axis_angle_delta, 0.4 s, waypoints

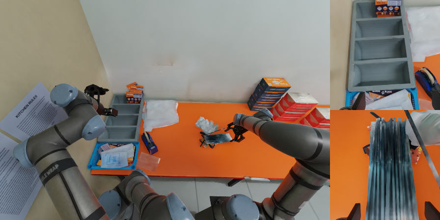R 475 -427 44, -10 59 -80, 98 18 0, 88. L 374 361 409, 46 -3 -89, -2 -100 2, 88. Camera -80 46 975, 66 1 -75, 2 -100 0

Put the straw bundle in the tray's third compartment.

right position: -0.4 2.0 -2.6; rotation: -0.43 0.88 0.19 0.3
